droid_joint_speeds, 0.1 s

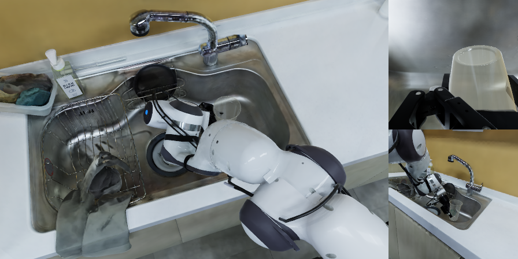R joints 27 71 -10 -61 -39 105 130, 685 79 -138, 1 -77 -64, 100 3 -2, 72. Camera 220 354 816, 44 -15 -89, -31 -95 0

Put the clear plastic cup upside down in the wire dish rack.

[0.00, 0.00, 0.00, 0.01, -0.01, -0.01, 0.00, 0.17]
